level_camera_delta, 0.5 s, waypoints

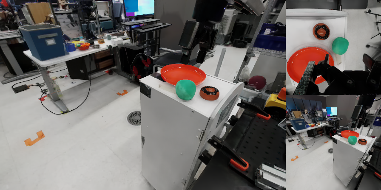R 144 165 394, -17 97 -16, -72 -23 -65, 88. Camera 277, 0 57 82, 100 1 0

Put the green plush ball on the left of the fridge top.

R506500500502501497499
